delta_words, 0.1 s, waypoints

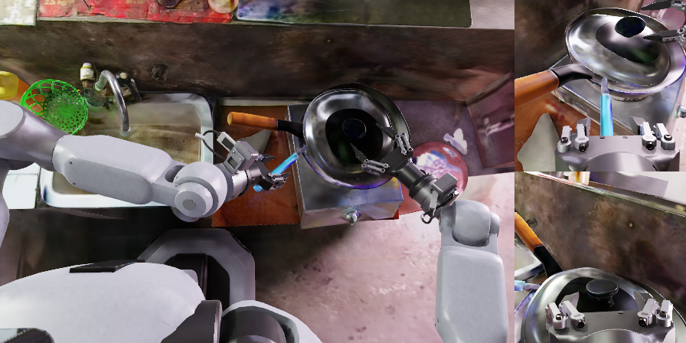R 312 732 247, -51 39 77, 77 -21 61, 80. L 104 770 174, 60 74 31, 63 -20 -75, 57. Camera 1113, 6 98 20, 100 -6 0

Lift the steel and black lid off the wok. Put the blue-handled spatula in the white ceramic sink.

R left 24 down 10 away 26 tipaway 0 open 1 L right 14 down 30 away 12 tipaway 1 cw 2 close 1
